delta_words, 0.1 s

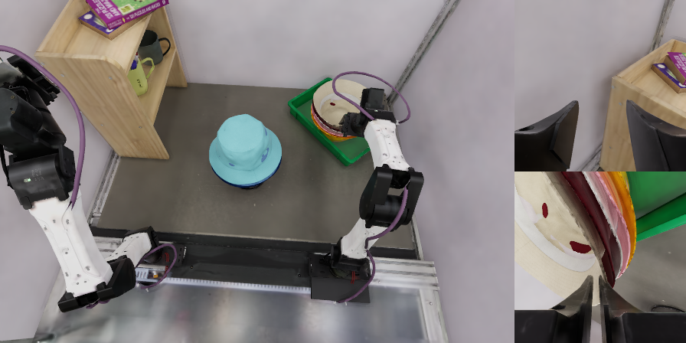R 307 787 600, 11 84 54, -16 55 -82, 6. L -470 388 415, -61 -19 77, 79 -9 60, 50. Camera 958, 0 88 47, 100 0 0

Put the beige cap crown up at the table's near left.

R right 1 down 5 away 4 tipaway 0 close 6 L open 1
